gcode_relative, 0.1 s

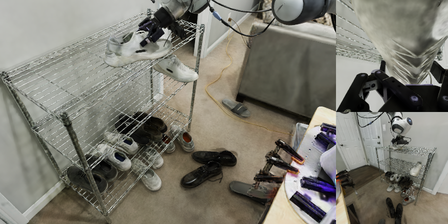R 843 45 218, 36 75 -55, -90 44 1, 80. Camera 200 664 647, 44 -58 -69, -78 -62 2

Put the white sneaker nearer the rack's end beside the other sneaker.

G91 G1 X-2.2 Y0.4 Z9.1 A0.1 B0.1 C0.1 S39.0
